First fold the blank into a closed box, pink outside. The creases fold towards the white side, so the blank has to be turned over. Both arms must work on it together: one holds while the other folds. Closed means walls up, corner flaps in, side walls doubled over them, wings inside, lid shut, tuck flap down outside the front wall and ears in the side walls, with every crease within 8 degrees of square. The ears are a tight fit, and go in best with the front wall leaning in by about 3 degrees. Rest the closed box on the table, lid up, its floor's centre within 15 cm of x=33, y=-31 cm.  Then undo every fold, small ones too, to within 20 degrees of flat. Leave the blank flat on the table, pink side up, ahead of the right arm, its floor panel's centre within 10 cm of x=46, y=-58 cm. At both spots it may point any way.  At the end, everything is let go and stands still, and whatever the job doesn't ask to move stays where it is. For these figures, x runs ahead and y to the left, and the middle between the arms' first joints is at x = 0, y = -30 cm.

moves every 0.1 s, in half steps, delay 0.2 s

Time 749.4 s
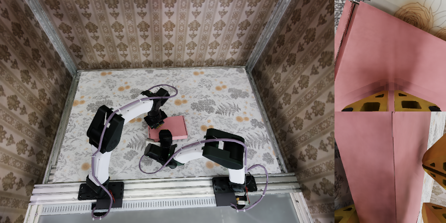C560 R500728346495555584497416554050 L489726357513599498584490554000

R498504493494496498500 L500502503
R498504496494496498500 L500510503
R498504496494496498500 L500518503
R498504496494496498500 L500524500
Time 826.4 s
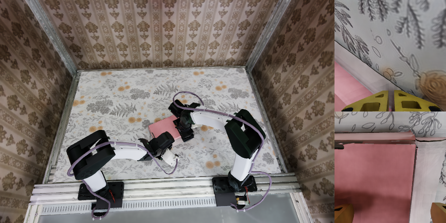C560 R518729349493599512543513411066 L503735333537584540441555441000

R511506486494500495500 L484524491
R511506486494500495500 L475532483
R511506486494500495500 L470536480498500506500
R511506486494500495500 L462542477496500509500
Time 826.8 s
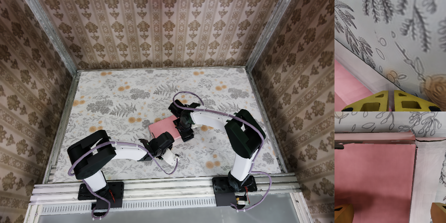C560 R518729349493599512543513411066 L504735334540582542443558442000

R511506486494500495500 L459546474493500512500
R511506486494500495500 L459546474491500516500
R511506486494500495500 L456548472490500520500
R512506487494500495500 L453552469489500522500
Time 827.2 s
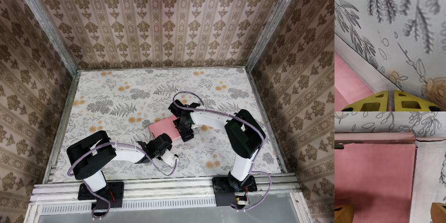C560 R518729349493599512543513411066 L504735334544578544446562444000

R511506486494500495500 L448558466489500522500
R511506486494500495500 L447560465488500523500
R511506486494500495500 L447558465486500525500
R511506486494500495500 L447558465483500525500
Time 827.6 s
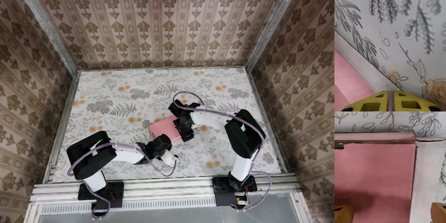C560 R518729349493599512543513411066 L504735334546576546448565445000

R511506486494500495500 L447558465483500525500
R511506486494500495500 L447558465482500527500
R511506486494500495500 L447558465484500528500
R511506486494500495500 L447558465484500528500
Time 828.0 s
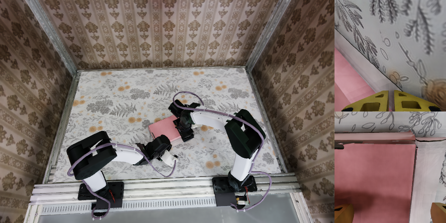C560 R518729349493599512543513411066 L504735334546575547448566445000

R511506486494500495500 L447558465484500528500
R511506486494500495500 L447558465484500528500
R511506486494500495500 L447558465484500528500
R511506486494500495500 L447558465482500527500
R508500489494500495500 L447558465482500527500
R506494492494500495500 L447558465484500528500
R501490496494500495500 L447558465484500528500
R498484499494500495500 L447558465484500528500
R503462490494500495500 L447558465482500527500
R507442480 L447558465482500527500
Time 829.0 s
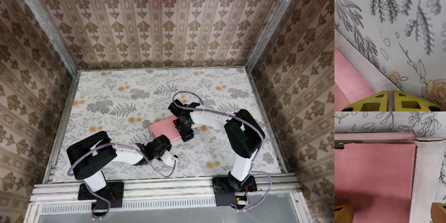C560 R518729349494599510544512411066 L504735334546575547448566445000

R507446480512500507500 L447558465484500528500
R500450487531500519500 L447558465483500530500
R493454492548500529484 L447558465483500530500
R479454512561500536484 L447558465484500528500
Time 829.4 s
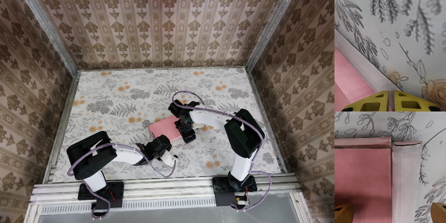C560 R523728343499600507544506411066 L504735334547575547448566445000

R464454531569502542481 L447558465484500528500
R457452540571502546489 L447558465484500528500
R456448542572502547484 L447558465482500527500
R453442542571502549489 L447558465481500528500
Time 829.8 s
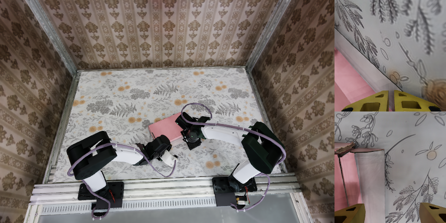C560 R527729338493597523545524414043 L504735334547575547448566445000

R449438544573502550484 L447558465483500530500
R449434544573502553490 L447558465483500530500
R448428546561504546485 L447558465483500530500
R445422549547504541489 L447558465483500530500
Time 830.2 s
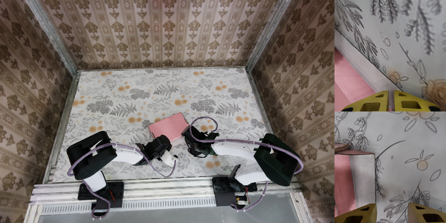C560 R529733335482586547543550425020 L504735334547575547449566445000

R443418552535506537494 L447558465483500530500
R450426543527504533500 L447558465483500530500
R456434535522502527500 L447558465483500530500
R460438530521502526500 L447558465483500530500
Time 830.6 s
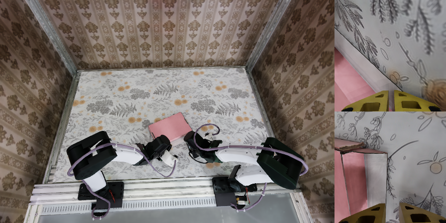C560 R527731337477579557539561431009 L504735334547575547449566445000

R464454528518500523490 L447558465483500530500
R468474523514500518490 L447558465483500530500
R475494516509500512500 L447558465483500530500
R484504511505500506500 L447558465483500530500
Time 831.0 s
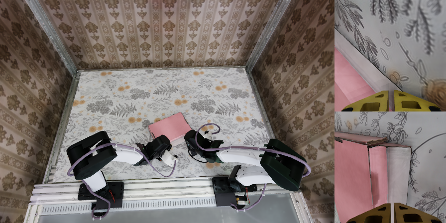C560 R524726340472573562533568435000 L504735334547575547449566445000

R491512506 L447558465483500530500
R495516504 L447558465483500530500
R495522504 L447558465483500530500
R496524502 L447558465483500530500
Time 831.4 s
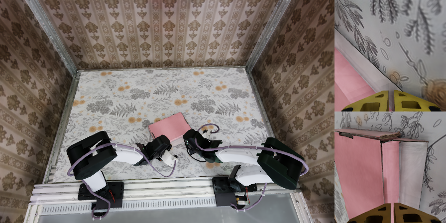C560 R522726342470571564531570436000 L504735334547575547449566445000

R495520504 L447558465483500530500
R495512504 L447558465483500530500
R495506504 L447558465484500528500
R496504502 L447558465483500530500
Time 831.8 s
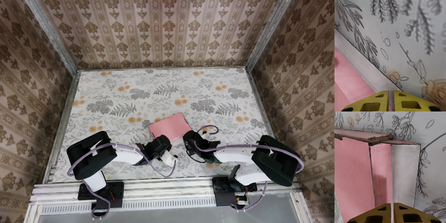C560 R522729342470571564532570436000 L504735334547575547449566445000

R497506500 L447558465483500530500
R500508500 L447560465483500530500
R500508500 L447558465483500530500
R500506500 L447558465483500530500
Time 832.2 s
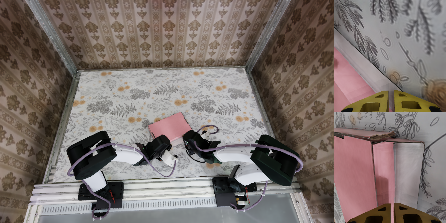C560 R522729342470571564531571437000 L504735334547575547449566445000

R500504500 L447558465481500528500
L447558465483500530500
L447558465483500530500
L447558465484500528500
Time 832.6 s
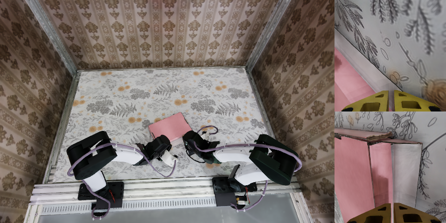C560 R522729342470570564531571437000 L504735334547575547449566445000

L447558465483500530500
R496508505 L447558465483500530500
R493512510 L447558465483500530500
R489510514 L447558465483500530500
R487498520 L447558465483500530500
